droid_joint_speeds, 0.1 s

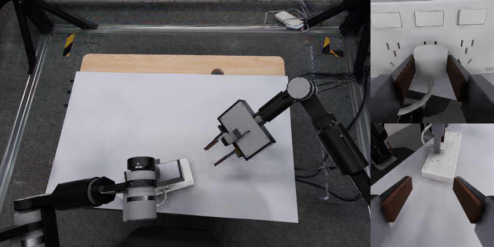R joints 146 -73 -139 -61 102 97 -88, 405 -144 103, -45 67 -59, 83 56 0, 47. L joints -110 -112 165 -88 -15 114 -98, 325 7 46, 1 0 -100, 27 -96 0, 33. Camera 219 -126 857, 35 9 -93, 6 -100 -7

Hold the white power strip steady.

[0.00, 0.00, 0.00, 0.00, 0.00, 0.00, 0.00, 0.36, 0.24, 0.02, 0.00, -0.26, 0.25, 0.20, 0.70, 1.00]
